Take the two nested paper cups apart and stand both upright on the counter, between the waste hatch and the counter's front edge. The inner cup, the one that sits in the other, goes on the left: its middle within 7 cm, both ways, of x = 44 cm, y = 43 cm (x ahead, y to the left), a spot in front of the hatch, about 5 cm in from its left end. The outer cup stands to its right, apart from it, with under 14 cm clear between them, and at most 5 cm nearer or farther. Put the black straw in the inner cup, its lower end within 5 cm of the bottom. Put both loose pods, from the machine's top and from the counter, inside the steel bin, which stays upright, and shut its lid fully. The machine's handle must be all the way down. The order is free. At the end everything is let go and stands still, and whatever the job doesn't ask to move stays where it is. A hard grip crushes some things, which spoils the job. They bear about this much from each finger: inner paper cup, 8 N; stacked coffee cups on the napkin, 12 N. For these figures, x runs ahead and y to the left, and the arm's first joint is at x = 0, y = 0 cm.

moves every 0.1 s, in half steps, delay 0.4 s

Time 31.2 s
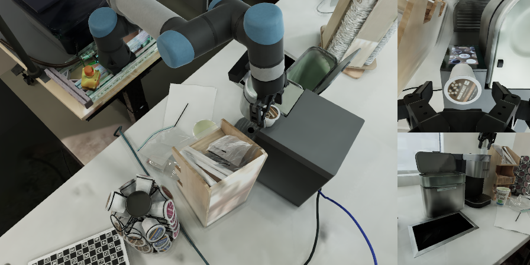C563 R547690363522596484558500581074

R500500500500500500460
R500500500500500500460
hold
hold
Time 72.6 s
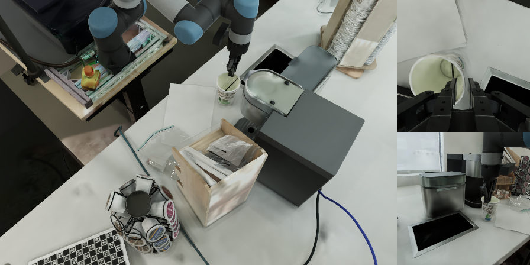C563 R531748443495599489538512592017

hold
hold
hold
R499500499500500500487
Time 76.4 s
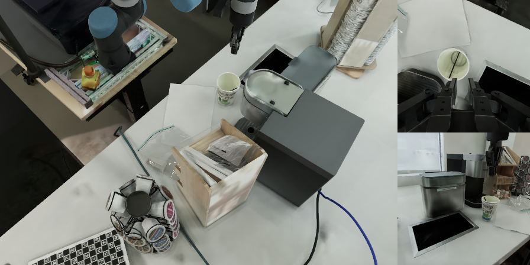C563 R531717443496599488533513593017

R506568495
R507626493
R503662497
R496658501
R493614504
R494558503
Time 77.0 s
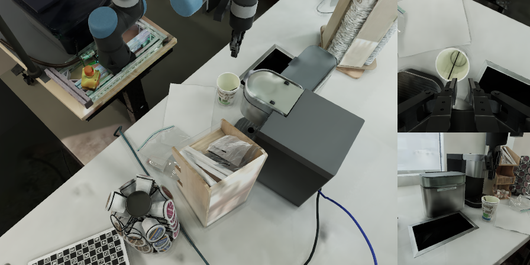C563 R531724442496599488533513593017

R499518501
R500504500
R500504500
R500504500
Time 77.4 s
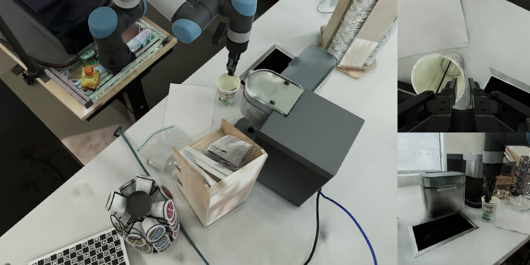C563 R531747442496599488534513593017

hold
hold
hold
hold
hold
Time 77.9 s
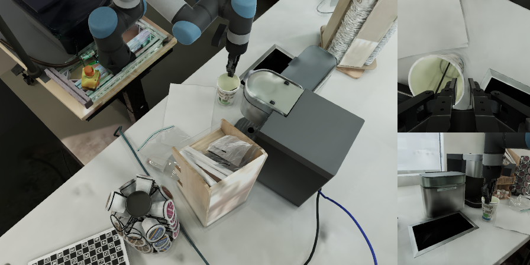C563 R531749443496599488533513593017

R500502500
R499504499
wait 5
R500500500500500500487
R500500500500500500487
R500500500500500500489
hold
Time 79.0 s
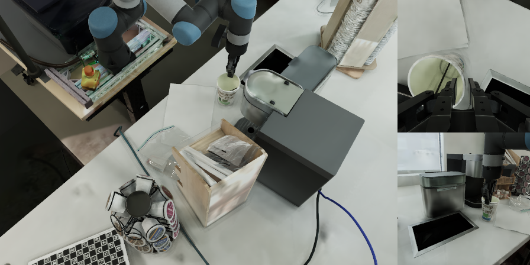C563 R531749442496599488533513593017

hold
hold
hold
hold
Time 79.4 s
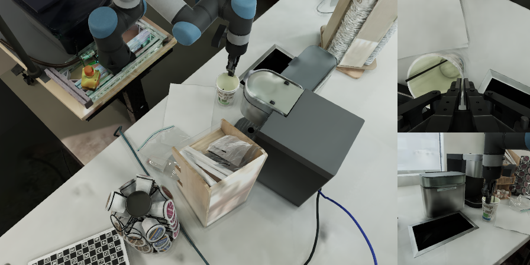C563 R531749442496599488533513593004

hold
hold
hold
hold
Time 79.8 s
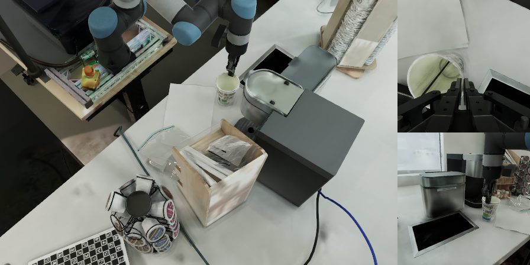C563 R531749442496599488533513593004

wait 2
R500498500
R500494500
R500490500
R501486499
R501482499
R501482499
R500486500
R501490499
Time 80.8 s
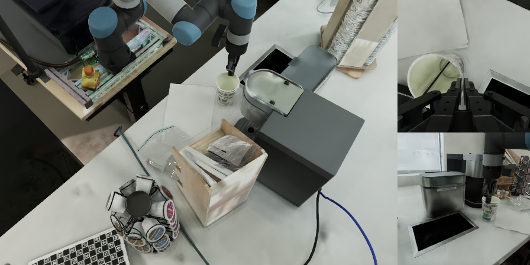C563 R531749442495599488533513593004

R501490499
R501492499
R500492500
R500494500
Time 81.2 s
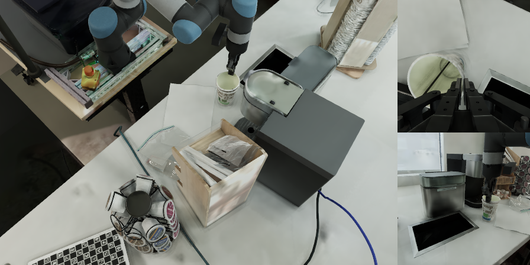C563 R531747442495599488533512593004

hold
hold
hold
hold
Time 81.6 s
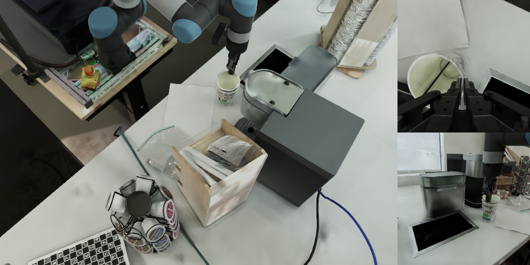C563 R531747442495599488533513593004

R500494500
R500488500
R500476500
R500470500
R500476500
R500478500
R500474500
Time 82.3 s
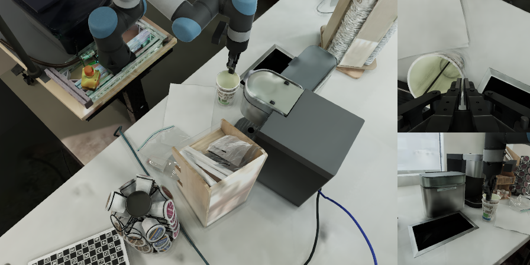C563 R531745442496599488533513593004

R500466500
R500476500
R500476500
R500474500
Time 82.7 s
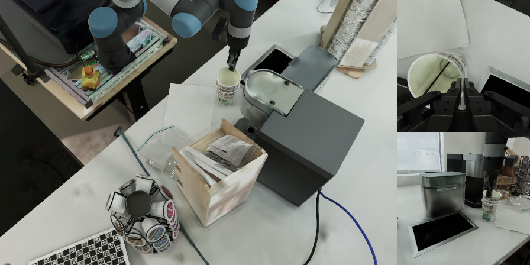C563 R531740442496599488533513593004

R500466500
R500476500
R500476500
R500474500
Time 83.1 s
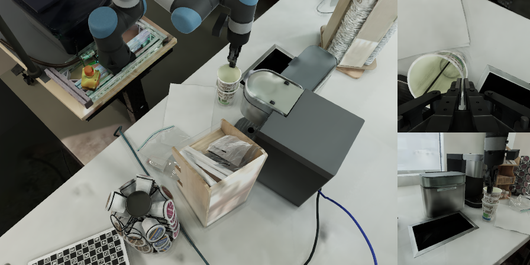C563 R531736442496599488533513593004

R500466500
R500476500
R500476500
R500474500
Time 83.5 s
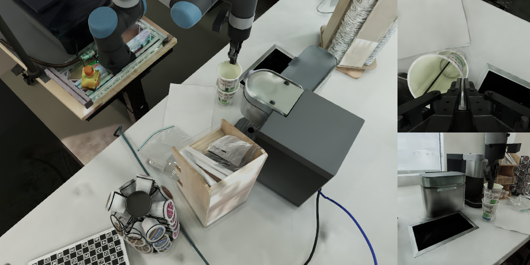C563 R531731442496599488533513593004

R500466500
R500476500
R500476500
R500474500
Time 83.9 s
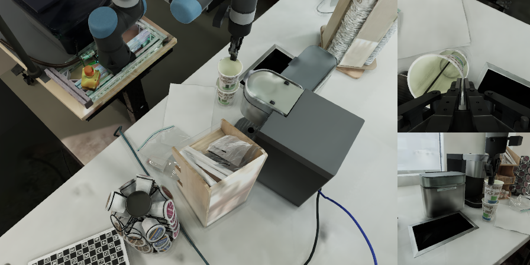C563 R531726442496599488533513593004

R500476500
R500482500
R500486500
R500488500
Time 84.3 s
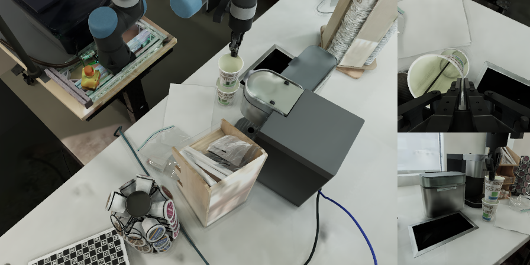C563 R531721442496599488533513593004

R500494500
hold
hold
hold
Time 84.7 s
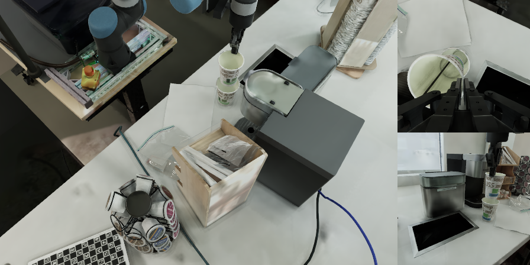C563 R531718442496599488533513593004

hold
R501500507
R502500514
R504500526
R504502531
R503504530
R503504530
R504504531
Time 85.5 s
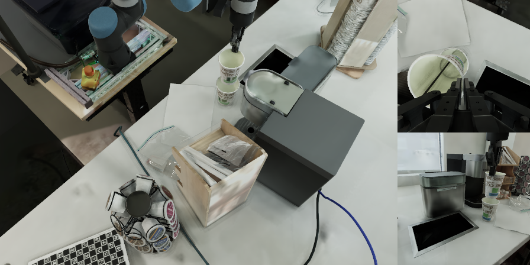C563 R531717444496599488534513593004

R504502537
R503504533
R503504533
R503504533
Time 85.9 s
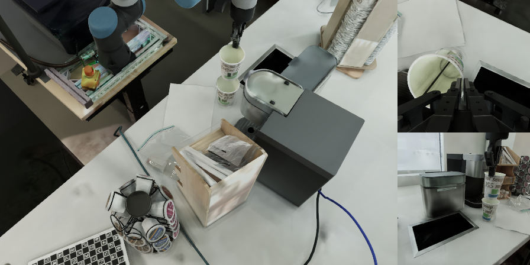C563 R532717449496599488534513593004

R502502536
R503504533
R504506531
R505508533
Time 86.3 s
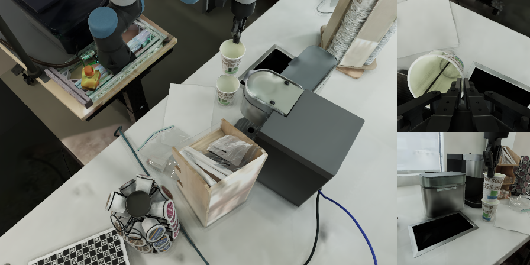C563 R533717454496599488534513593004

R505508536
R505508533
R507508531
R507510531
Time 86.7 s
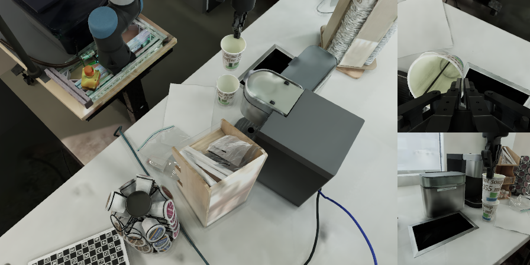C563 R534717460496599488534513593004

R508514533
R508514530
R511516527
R511518527
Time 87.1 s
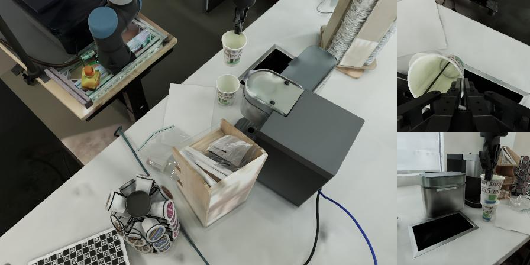C563 R535718465496599488534513593004

R513520529
R511520527
R513522526
R513524526
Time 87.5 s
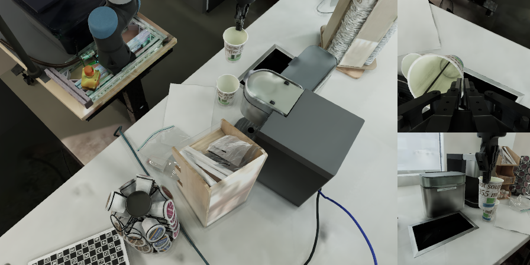C563 R536719470496599488534513593004

R514524528
R513522526
R514524525
R514526525
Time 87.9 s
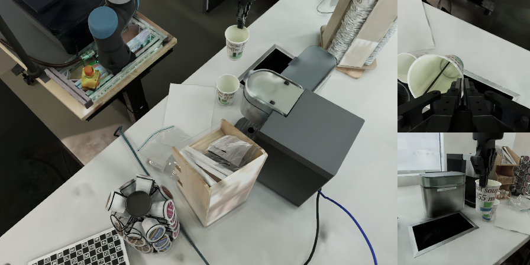C563 R538721475496599488534513593004

R514528525
R514526522
R514526522
R514526522
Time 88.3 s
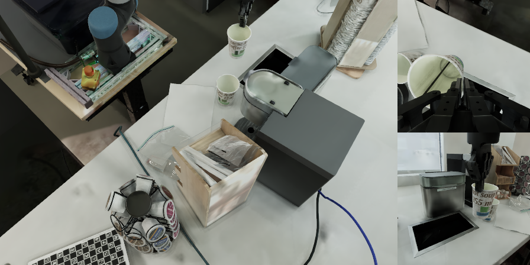C563 R541724479496599488534513593004

R516526523
R516526521
R516528521
R516526521
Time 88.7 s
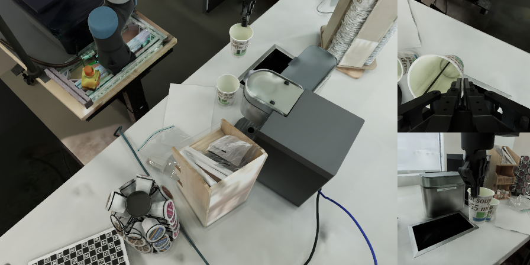C563 R543727483496599488534513593004

R517528525
R514526522
R516524521
R516524521
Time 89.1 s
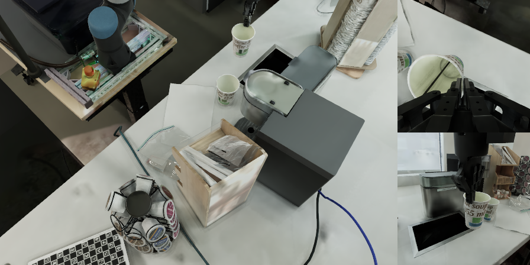C563 R546731487496599488534513593004

R519526524
R517526522
R517524522
R517524522
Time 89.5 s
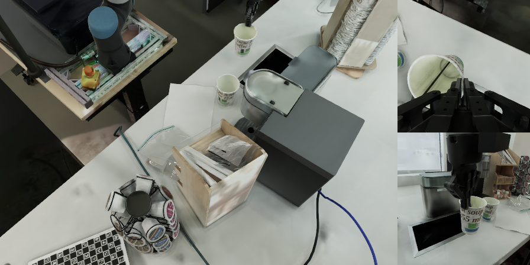C563 R548734490496599488534513593004

R519524524
R517522522
R519520524
R520520522
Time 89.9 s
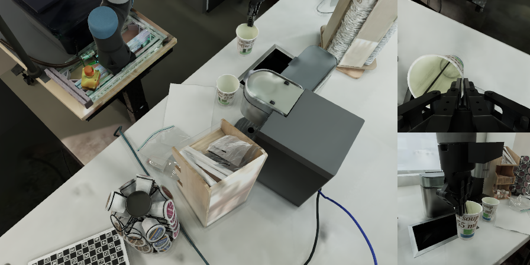C563 R551738494496599488534513593004

R521522524
R520522522
R512516516
R511514515
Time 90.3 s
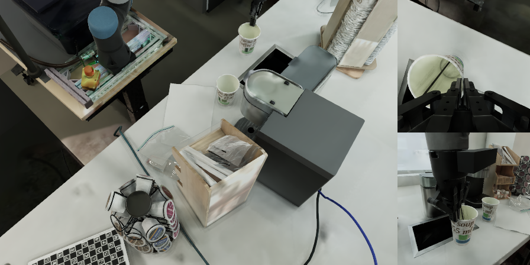C563 R554741498496599488534513593004

R512512513
R516514518
R515514516
R512514516
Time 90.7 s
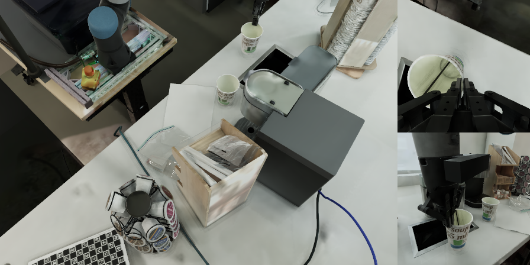C563 R557743501496599488534513593004

R511512515
R509510513
R509512510
R508512509
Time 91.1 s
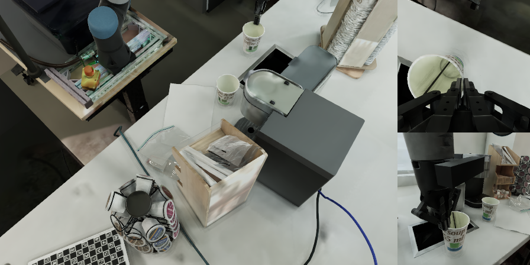C563 R559744503496599488534513593004

R508512509
R507512510
R507512510
R507512507
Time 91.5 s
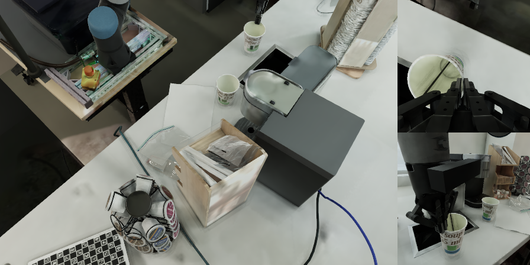C563 R560745505496599488534513593004

R507510507
R507510507
R505510509
R504510507
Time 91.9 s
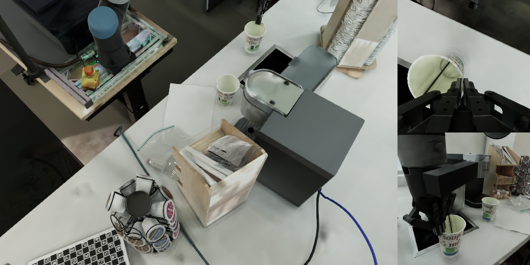C563 R561746506496599488534513593004

R503508506
R503510506
R504512504
R503512503
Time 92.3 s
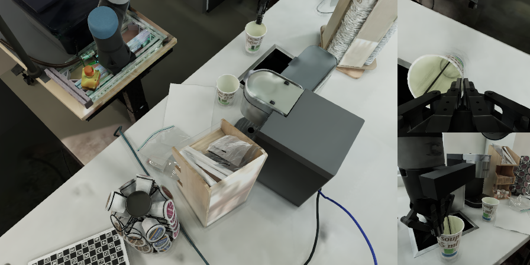C563 R562747506496599488534513593004

R501510501
R500510503
R500510503
R500512503
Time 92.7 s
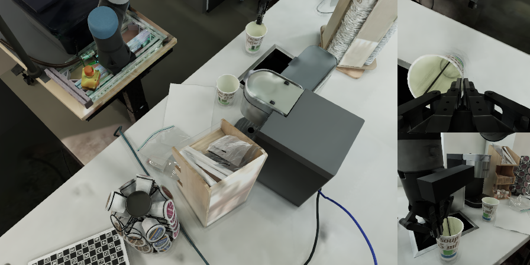C563 R562748507496599488534513593004

R499512501
R499510501
R499508501
R499506501
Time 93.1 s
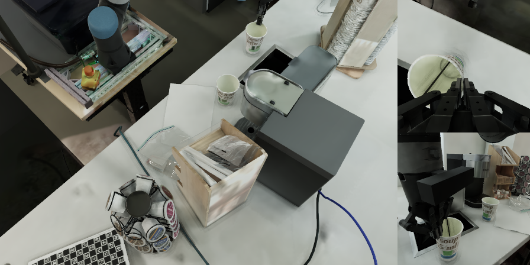C563 R562748507496599488534513593004

R499506501
R499506501
R499504501
hold
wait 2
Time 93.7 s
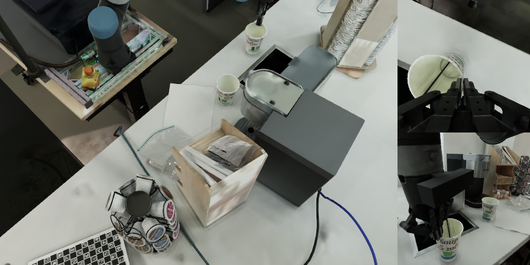C563 R562749507496599488534513593004

hold
R501504501
R501504501
R500506500
R500506500
R500504500
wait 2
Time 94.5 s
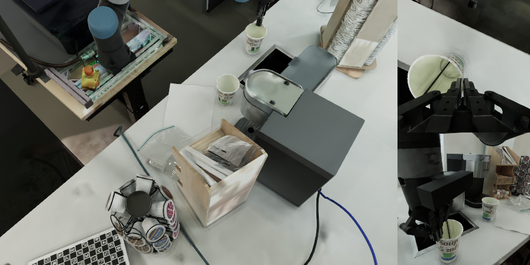C563 R562750507496599488533513593004

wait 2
R500500500500500500514
R500500500500500500513
R500500500500500500511
hold
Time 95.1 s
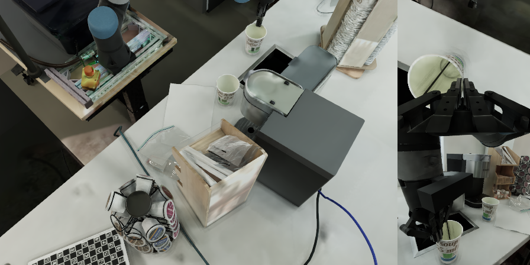C563 R562751507496599488533513593004

hold
hold
hold
hold
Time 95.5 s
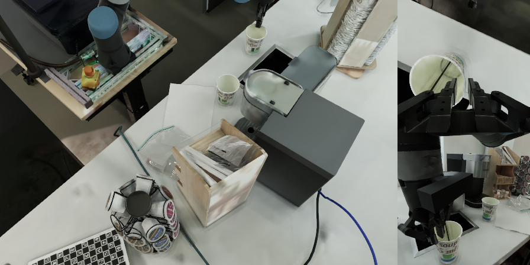C563 R562751507496599488533513593017

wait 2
R500488500
R500476500
R500466500
R500462500
R500460500
R500458500
R501470499
R501482499
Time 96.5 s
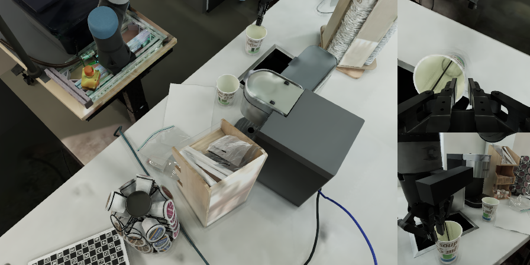C563 R562748507495599488533513593017

R501492499
R500492500
R500492500
R500494500
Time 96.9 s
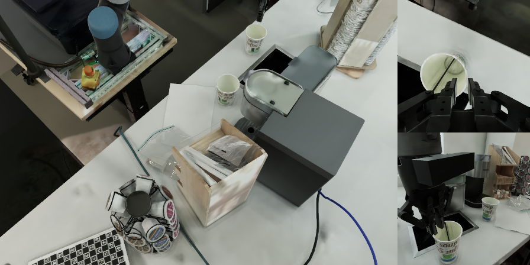C563 R562743507495599488533513593017

hold
hold
hold
R493498466
R470498384
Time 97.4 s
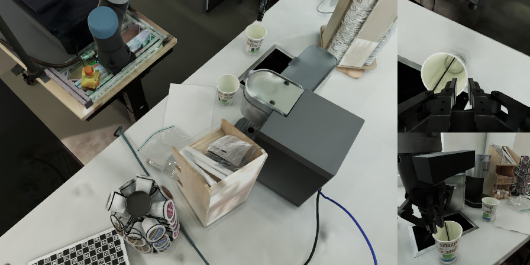C563 R562742507496599488533513593017

R433496283
R387498217
R415500305
R398502322
R394504348
R386506344
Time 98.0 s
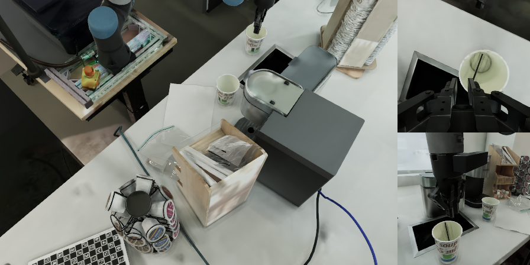C563 R555741483496599488533513593017

R444504429
R485504481
hold
hold
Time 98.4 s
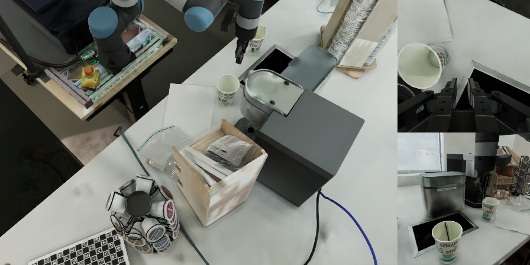C563 R535741449496599488533513593017

hold
R499524499
R496564493
R495580491
R496556493
R499520499
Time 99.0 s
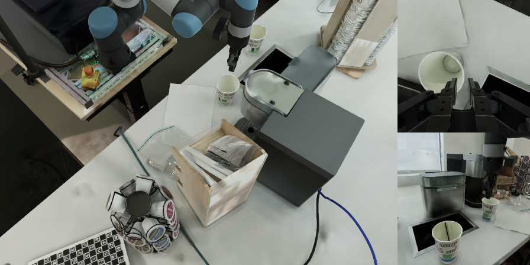C563 R531742443496599488533513593017

R500506500
R500506500
R500506500
R500504500
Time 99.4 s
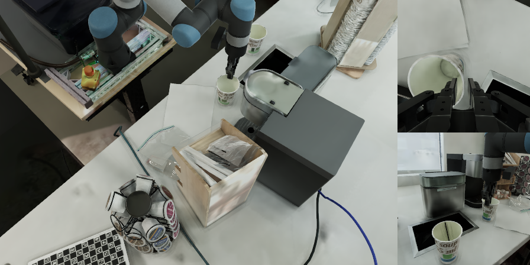C563 R531751442496599488533513593017

hold
R500502500501500501487
R500502500500500500487
R500500500500500500489
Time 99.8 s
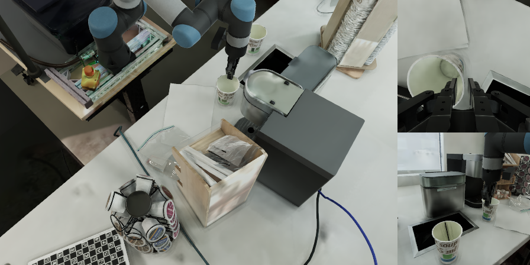C563 R531752442496599488533513593017

hold
hold
hold
hold
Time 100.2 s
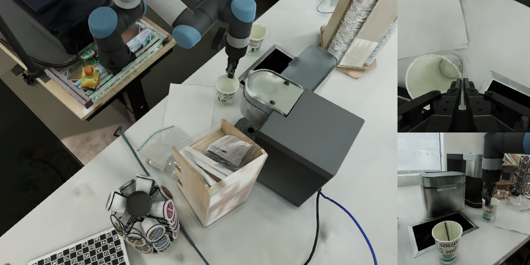C563 R531752442496599488533513593004

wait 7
R500496500
R500492500
R500486500
R500482500
R500480500
R500482500
R500488500
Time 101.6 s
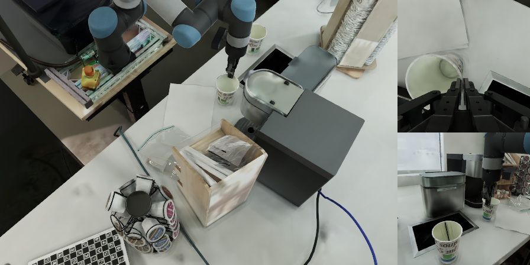C563 R531752442495599488533513593004

R500494500
hold
hold
hold
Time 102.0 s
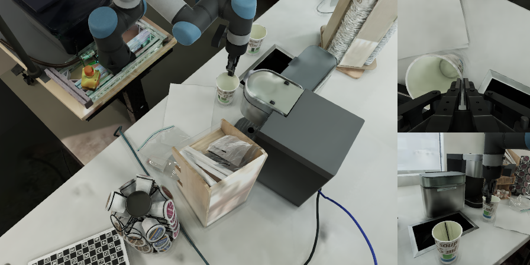C563 R531749442495599488533513593004

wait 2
R500500508
R499500517
R500500527
R501500531
R500502535
R500502535
R498504537
